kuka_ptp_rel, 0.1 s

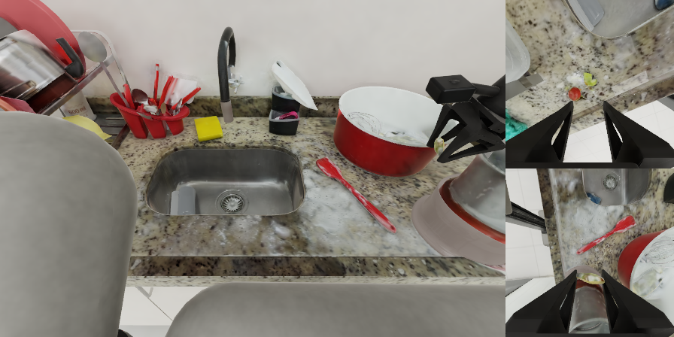R joints -76 99 -65 -126 26 16 -72, 377 -273 214, 6 32 -95, 100 -7 3, 38. L joints -40 114 -50 -133 62 48 -22, 313 394 77, 11 -5 -99, -48 -88 -1, 47. Torso joints 639. Base. Camera 63 60 476, 71 0 -71, 1 -100 0

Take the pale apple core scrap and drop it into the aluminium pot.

R: PTP_REL {A1 0.00, A2 0.38, A3 0.89, A4 1.98, A5 -1.75, A6 0.83, A7 -1.74}
R: GRIP(33.9)
L: PTP_REL {A1 0.59, A2 -0.37, A3 0.80, A4 1.76, A5 -1.38, A6 -1.32, A7 -1.44}
L: GRIP(47.6)
SET_base({forward 0.1, left 0.0, turn_left 0.05})
